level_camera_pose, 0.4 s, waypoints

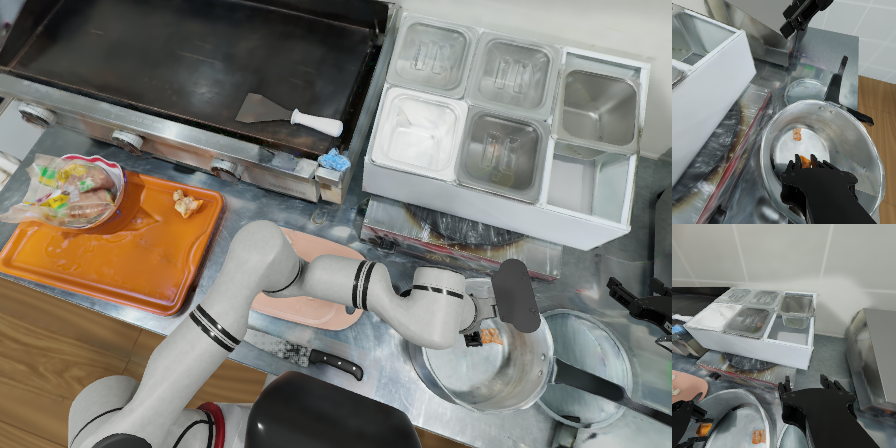R 487 591 119, 1 67 74, 100 0 -2, 62. L 259 708 75, 45 89 2, 5 0 -100, 22. Camera 901, 0 93 36, 100 0 0
R622648280501567574600500498062 L565677269545589502505500400022

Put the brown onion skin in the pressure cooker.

R622648280501567574600500498063 L582704250555581480466500406016
